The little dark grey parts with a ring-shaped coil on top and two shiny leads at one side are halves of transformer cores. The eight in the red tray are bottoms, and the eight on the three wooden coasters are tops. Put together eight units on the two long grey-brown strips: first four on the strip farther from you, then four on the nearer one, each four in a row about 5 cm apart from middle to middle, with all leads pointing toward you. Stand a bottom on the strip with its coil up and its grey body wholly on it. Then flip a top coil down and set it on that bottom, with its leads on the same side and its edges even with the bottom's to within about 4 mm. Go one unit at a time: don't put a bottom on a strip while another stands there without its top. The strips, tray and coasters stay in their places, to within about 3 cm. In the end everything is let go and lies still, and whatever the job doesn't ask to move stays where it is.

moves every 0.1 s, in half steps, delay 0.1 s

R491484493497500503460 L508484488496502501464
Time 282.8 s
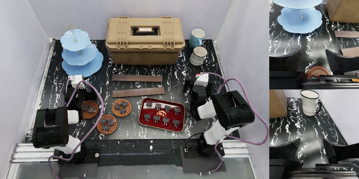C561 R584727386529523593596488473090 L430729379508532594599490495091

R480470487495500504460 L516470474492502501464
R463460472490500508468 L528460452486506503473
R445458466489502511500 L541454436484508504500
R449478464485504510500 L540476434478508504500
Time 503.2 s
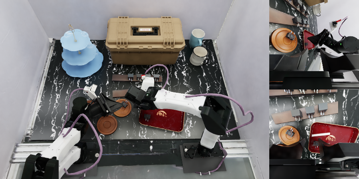C561 R509722350505580560600501491052 L481708342576523561537408488049

R520494458502514506500 L488516498503496529500
R517498467502512506500 L486516497504496531500
R515502472503510503500 L486512497506496530500
R515504472503508503500 L488504496508498531500
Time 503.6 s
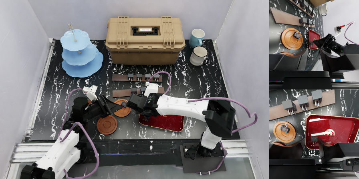C561 R511724345508580560599502485052 L479712341571533563550414488049

R510500477503504503500 L489500500508500525500
R507498484 L487504501507500527500
R503496492504502505500 L487506499507500529500
R498498494504502505500 L485504495509500533500
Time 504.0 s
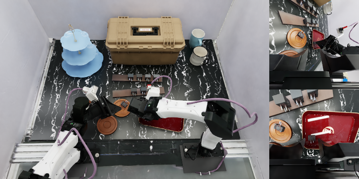C561 R513727342510580559598501483052 L477714340566540564560421487049

R494496496504500505500 L490496497510500526500
R492498497504500505500 L492494501507500519500
R494502496504498505500 L493494505504500511500
R494502496 L496492506502500506500
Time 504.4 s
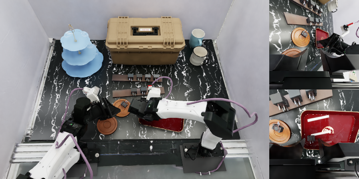C561 R514728342510580560598501482052 L475715339562544565567428485049

R494500496 L500486506
R492494497 L501482508
R492492497 L501484508
R496492495 L502490506
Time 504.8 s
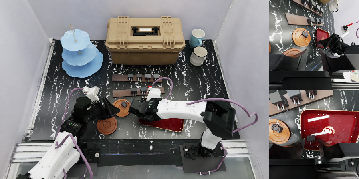C561 R514729342509580560598502482052 L475713339562544565568429483049

R496492495
R496494495
R497494499
R500494500
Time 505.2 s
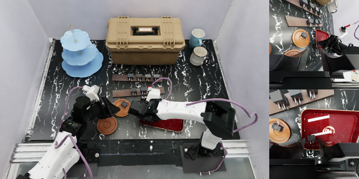C561 R513729341509579560599502483052 L475713340562543566568429483049

R501494502
R500494500
R498496501
hold
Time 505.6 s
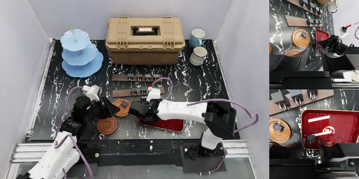C561 R513728342508579561598503483052 L475713340562544566568429483049

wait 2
R499508498497502499500
R499516498497504499500
R499524496497504497500
R499530496497504497500
R500532494496504495500
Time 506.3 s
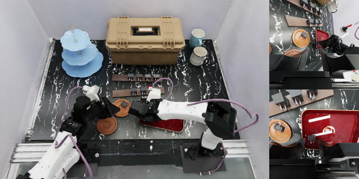C561 R513728342509579561598504481052 L475713340562544565568429483049

R500534494495504493500
R501534493493504494500
R502530495496502495500
R500526496496502495500
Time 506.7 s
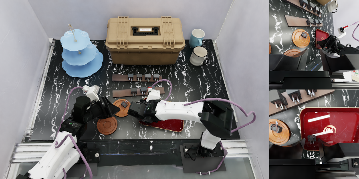C561 R513731341511579560598503479052 L475713339562544565568429483049

R500526496496502495500
R502524495496502495500
R502522495496500495500
R500518496
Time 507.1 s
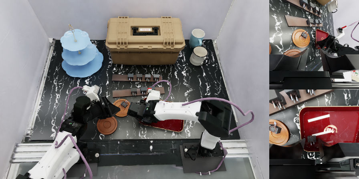C561 R512732342511579560598503478052 L475713339562544565568429483049

R502516495
R502516495496500495500
R504516494496500495500
R502516495496500495500
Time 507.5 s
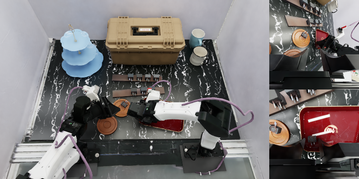C561 R512733342511579560598503478052 L475713339562544565568429483049

R502510495
R500506496
hold
hold
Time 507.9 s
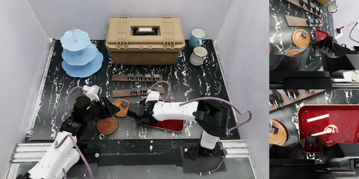C561 R513734341512580559598501478052 L475713339562544565568429483049

hold
R499500498498498501468
R499500498498498501468
R501500497498498501476
R501500497498500501490
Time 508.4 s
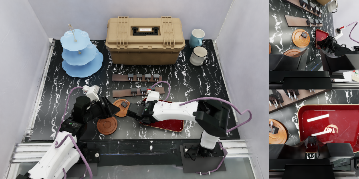C561 R513734341512580559598501478031 L475713339562544565568429483049

R501500497498500501490
R501500497498500501490
R499484498501496502490
R500468500501494504490
R500454500501492504490
R500442500504492505490
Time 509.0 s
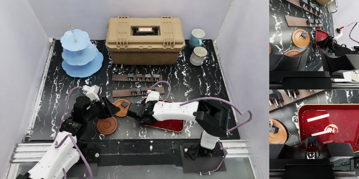C561 R512733341511580559598502479031 L475713340562543566568429483049

R503440501503494503490
R501444502
R488444513504494500490
R477440522504492500490
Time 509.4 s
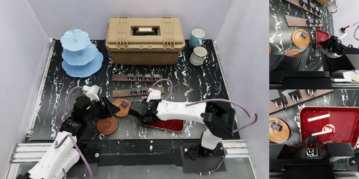C561 R513728340510580559598502481031 L475713340562543566568429483049

R460440544505490502490
R450444563504488500490
R463464554504490499490
R462476561502488495490
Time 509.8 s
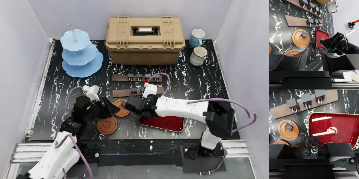C561 R506720346504579561599506485031 L475713340562543566568429483049

R458480562502486495490
R446474569504486499490
R441472578504488500490
R440474582504488500490
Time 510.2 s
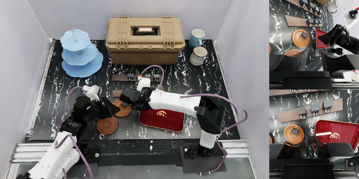C561 R500720353504580560600502490031 L475713340562543566568429483049

R440474576504488500490
R441478578506486500490
R443480577506486498490
R448480575504488499490
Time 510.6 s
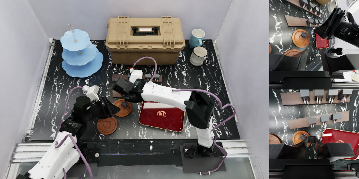C561 R491718363500579561600503496031 L475713340562543566568429483049

R445482578504486499490
R449486577504484499490
R458500567504486499490
R466512555504488499490
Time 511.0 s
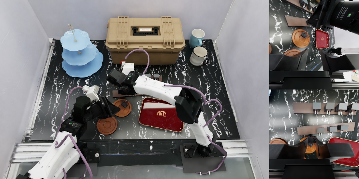C561 R482718373496579561600503502031 L475713340562543566568429483049

R483526537504492499490
R485528528504494500490
R486524525506496504490
R490524523507498506490
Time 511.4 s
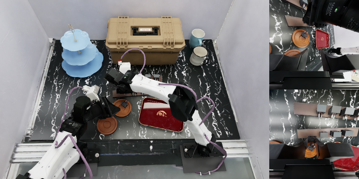C561 R480723375496580560600501506031 L475713340562543566568429483049

R494528522504500505490
R493526520
R492516523503502503490
R493514520
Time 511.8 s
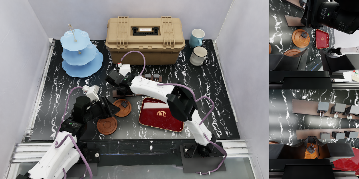C561 R480728374496580560600501506031 L475713340562543566568429483049

R495514519
R495510519503504503490
R495510519504504505490
R495514519503504503490
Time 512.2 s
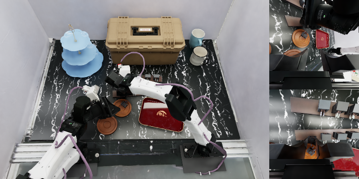C561 R480730374497581559600500506031 L475713340562543566568429483049

R495512519503504503490
R497508519503504503490
R495502519504504505490
R495496519504504505490
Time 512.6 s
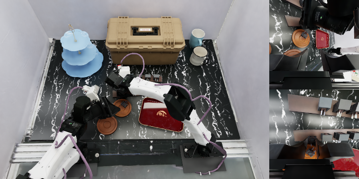C561 R480732374498581559600499506031 L475713340562543566568429483049

R495496519505504507490
R495496519504504505490
R494496517504504505490
R497498514
R496496510
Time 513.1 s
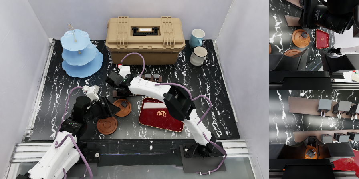C561 R480732376497581559600500505031 L475713340562543566568429483049

R494492507
R496492506
R497492503
R497494503
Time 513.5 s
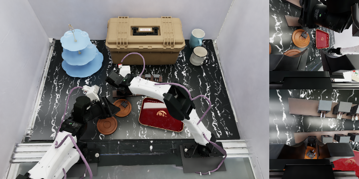C561 R480732376497580560600501505031 L475713340562543566568429483049

R499496503
hold
hold
hold
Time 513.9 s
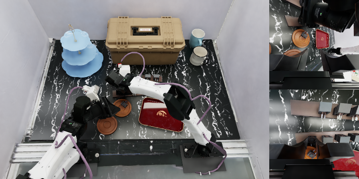C561 R479731377496580560600502505031 L475713340562543566568429483049

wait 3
R502500499502500499517
R502500499502500499517
R502500499500500500515
hold
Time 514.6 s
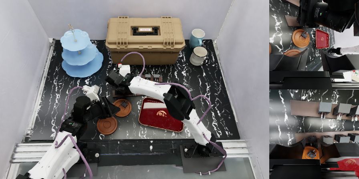C561 R479731377496580560600501504047 L475713340562543566568429483049

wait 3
R502478499503498501500
R503458501505496502500
R503438501505496502500
R503420501505496502500
R503410501505496502500 L495504498502500510500
R501404502505496502500 L491506495504502520500
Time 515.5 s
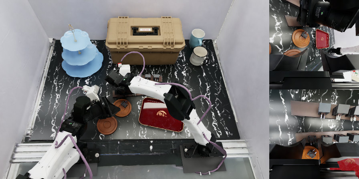C561 R479728377496579561600502504047 L475713340562543566568429483049

R509412494501496508500 L488512492506502530500
R517422489499494513500 L482514492506502536500
R533434474491490527512 L486510502508504536506
R538442461486486540512 L487506510506506532506
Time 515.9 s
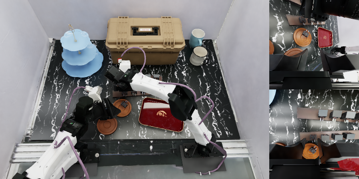C561 R481720377493579561600505504050 L475715338558549565576438479050

R536444451482482552509 L496506523508514536500
R523440450484478562500 L504508531507522540500
R513440445486476566500 L513514538510528546500
R511442442485474569500 L517514543510532548500
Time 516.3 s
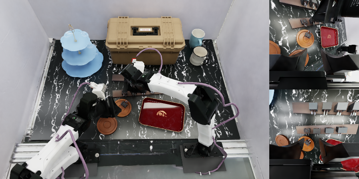C561 R493715370476581554596526504058 L476716342555558561583451472054

R508442441485474569500 L519516546513532549500
R510442440485474569500 L518512551517534547500
R510440440485474569500 L518516551517534547500
R511440437485474569500 L516522550514534546500
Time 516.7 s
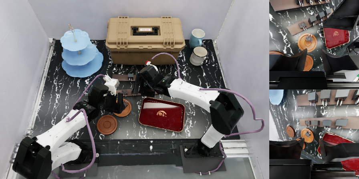C561 R501711363453575545586550506058 L480720349551567554585470456054

R513438435485474569500 L514522546514534546500
R515436431485474571500 L511522543512534547500
R517436431485472571500 L505524533512528540500
R519434430485472571500 L499526524510524535500
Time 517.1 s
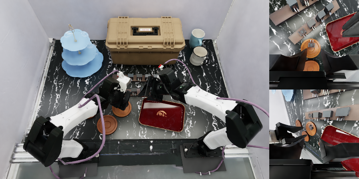C561 R510706356432563538569572504058 L484723356546574549580489441054

R516434433486472568500 L491528510506514526500
R513436435488472561500 L492520507505508517500
R508440439492472555500 L494512507504504509500
R500448452497474540500 L496506506504502505500
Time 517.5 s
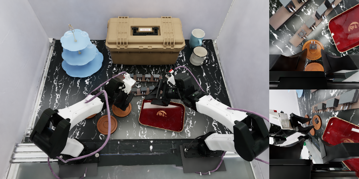C561 R516702350417547531549587500058 L484728356542577548577497437054

R500454457499476535500 L496506506
R501458461499478530500 L494508502
R506466461499480529500 L494512500
R508468462498482527500 L491514499
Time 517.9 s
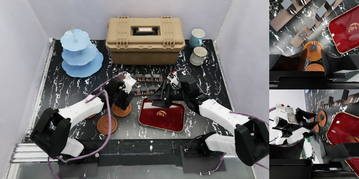C561 R518699347411537527538592499058 L484727358543576549577497436054

R507468463499482524500 L490516497499500507500
R507468463499482524500 L490518496499500507500
R507470463501482523500 L489518494499500507500
R504472468502482521500 L489518494
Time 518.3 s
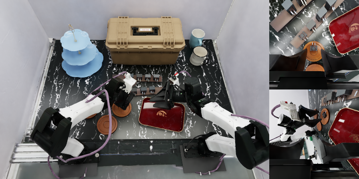C561 R520697345408531525531595497058 L484727358543576549577498437054

R501476471502484516500 L491518493
R498478475503484512500 L490518491498502505500
R497482477504484509500 L491516493498502505500
R497484477503486507500 L488516492498502505500
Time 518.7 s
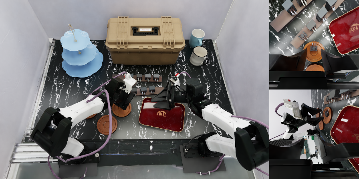C561 R520696344407527524528596497058 L484728358543576550577498437054

R498486479503486507500 L488514492498502505500
R499488481503488507500 L491514493
R500490485502490506500 L492508497
R500496489501494504500 L496504500
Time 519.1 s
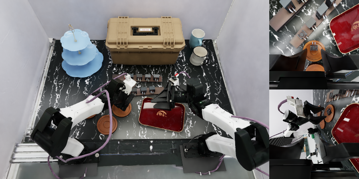C561 R520694342405524519525597499058 L484729357542577549577499436054

R500498496
hold
hold
R501504502
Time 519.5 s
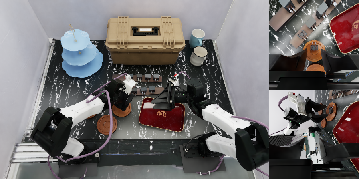C561 R520693341404523518523597501058 L483729357542577549576499435054

R501504502
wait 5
L499508498496500501500
L499516496
L497524497495500504500
L499522498495500504500
L501516502
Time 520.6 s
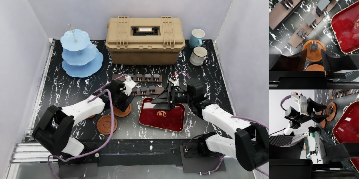C561 R520694341404523518524597500058 L483733356540579546576499435054

L501512504498500501500
L502510506
L504510505500500500500
L504508505
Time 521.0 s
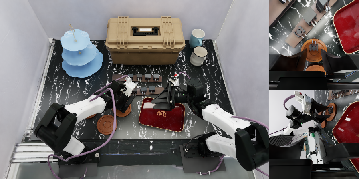C561 R520694341405523518524597500058 L482736356539581544576499435054

L505504507
L503498507
L505496507
L505496507
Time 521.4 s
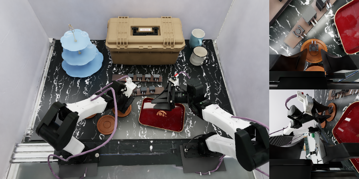C561 R520694341405523518524597500058 L482737356538581544576499435054

L505496507
L505496507
L504496505
L503496503
hold
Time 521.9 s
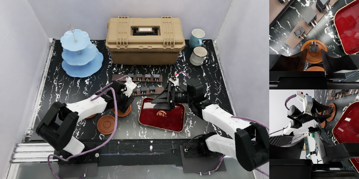C561 R520694341405523518524597500058 L483736356539581545576499435054

hold
hold
L500498500500500500466
L500498500500500500466
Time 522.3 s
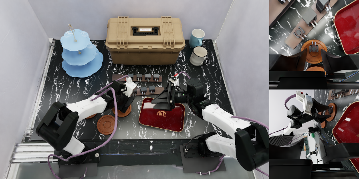C561 R520694341405523518524597500058 L483736356539580545576499435047

L498498501500500500474
L500498500500500500491
L500500500500500500491
L500500500500500500491
L501484502504500499490
L501468504505500496490
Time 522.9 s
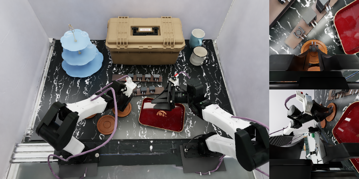C561 R520694341405523518524597500058 L483736356539580545576499435030

L504456505507500495490
L505444507509500494490
L507438508509500494490
L509436511509500494490
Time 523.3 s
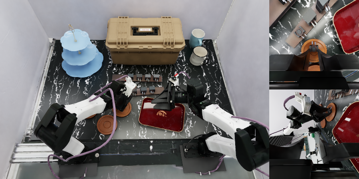C561 R520694341405523518524597500058 L483733356540580545576499435030

L510442509513504495490
L510448504517508495490
L512452497528518495490
L517454493537526496490
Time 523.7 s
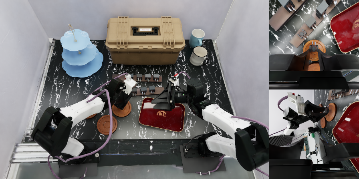C561 R520694341405523518524597500058 L483728357542576549575501434030

L522460485545532495490
L527460487549536493490
L533456491553536492490
L535448497555536491490
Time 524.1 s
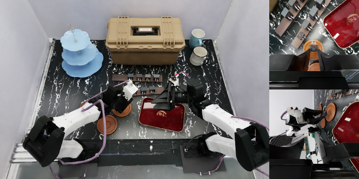C561 R520694341405523518524597500058 L485726353551567554564513424030

L537446496556536490490
L537444496556536490490
L536444494558536490490
L536442494558536488490
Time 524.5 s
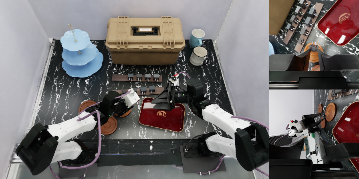C561 R520694341405523518524597500058 L489722351561554558551529419030

L537440491558538488490
L540438488557540486490
L543436485557542486490
L546436481557542486490
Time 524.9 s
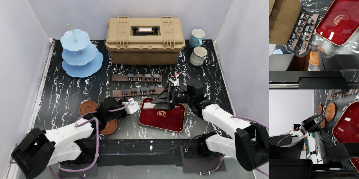C561 R520694341405523518524597500058 L492719350571541558538547420030

L546434480557542486490
L545432478559544485490
L542432475559544485490
L543434472559544485490
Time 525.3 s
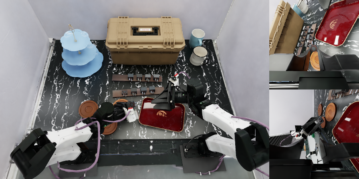C561 R520694341405523518524597500058 L496714347581527551526563426030

L540436471557544486490
L540440471556544488490
L539442469556544488490
L537442468558544488490
